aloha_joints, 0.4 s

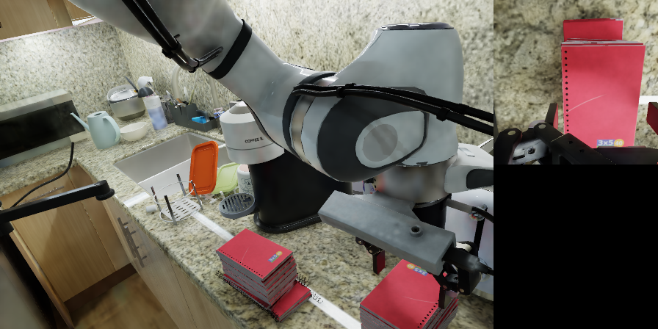R joints -10 36 -4 -104 3 141 -18, 629 -161 105, 0 0 -100, -1 100 0, 88. Camera 302 -333 498, 48 76 -43, 77 -60 -20
[-0.180, 0.629, -0.077, -1.821, 0.058, 2.455, -0.316, 1.00]

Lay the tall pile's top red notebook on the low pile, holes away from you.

[-0.181, 0.631, -0.074, -1.819, 0.057, 2.456, -0.315, 1.00]
